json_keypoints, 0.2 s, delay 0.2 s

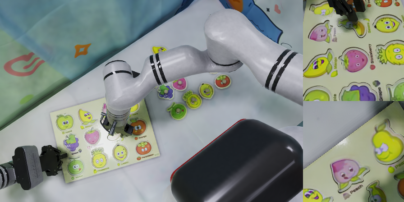R 262 97 44, -12 24 -96, -83 -55 -3, 24. L 308 273 18, -10 -49 -87, -90 42 -13, 0. Camera 164 45 864, 14 -10 -99, -61 -80 0
{"right": {"points": [276.5, 67.8, 159.7, 280.4, 108.8, 44.9, 243.8, 84.5, 43.4]}, "left": {"points": [320.4, 332.0, 122.0, 299.3, 277.4, 16.8, 317.2, 269.0, 19.4]}}

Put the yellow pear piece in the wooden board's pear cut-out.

{"right": {"points": [297.3, -14.5, 171.4, 296.0, 26.4, 56.5, 278.0, -13.3, 51.0]}}
